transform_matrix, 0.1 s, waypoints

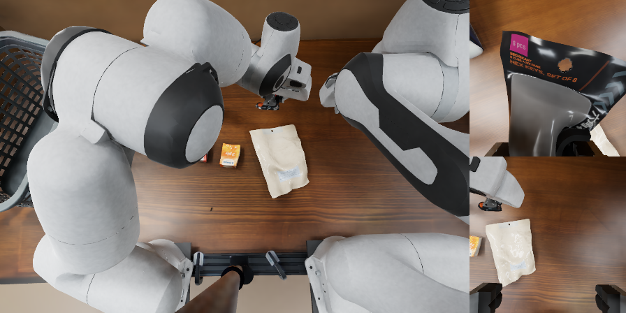R 323 -242 321, -3 0 -100, 2 -100 -1, 78. L 475 -84 111, -7 -3 -100, -31 -95 6, 41. Camera 23 29 896, 32 1 -95, -2 -100 -1
right matrix: 0.999 0.017 -0.028 0.323 0.017 -1.000 0.005 -0.242 -0.028 -0.005 -1.000 0.321; gripper: 0.078
left matrix: 0.947 -0.314 -0.073 0.475 -0.317 -0.948 -0.035 -0.084 -0.058 0.056 -0.997 0.111; gripper: 0.041

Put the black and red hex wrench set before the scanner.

left matrix: 0.945 -0.323 -0.057 0.478 -0.324 -0.946 -0.010 -0.092 -0.051 0.028 -0.998 0.058; gripper: 0.032
